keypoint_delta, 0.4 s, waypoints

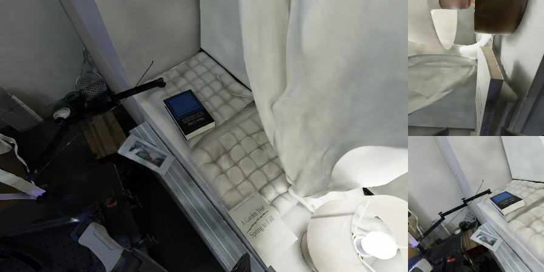R 129 796 9, 67 -1 74, 4 100 -2, 74. Camera 891, 0 87 50, 100 0 0

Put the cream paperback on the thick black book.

R496527503500501503487510508
